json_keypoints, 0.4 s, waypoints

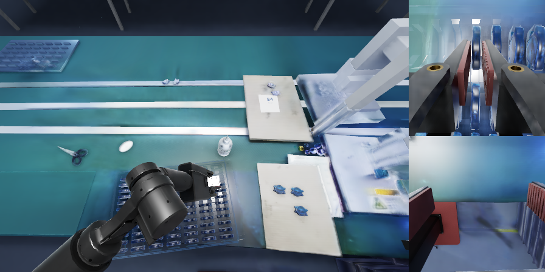R 444 -434 115, 1 1 -100, 1 -100 -1, 86. L 611 124 43, 12 -41 -90, -99 -13 -7, 11. Camera 508 165 641, 46 1 -89, 1 -100 -1
{"right": {"points": [443.4, -435.2, 234.8, 443.6, -381.1, 115.4, 444.4, -486.7, 114.3]}, "left": {"points": [596.5, 173.9, 151.7, 596.0, 122.1, 42.3, 626.7, 126.3, 44.6]}}

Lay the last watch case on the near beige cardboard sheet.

{"right": {"points": [445.2, -434.2, 235.8, 445.4, -380.2, 116.3, 446.2, -485.8, 115.3]}, "left": {"points": [596.9, 174.0, 151.7, 599.3, 122.8, 42.5, 623.5, 125.9, 44.3]}}
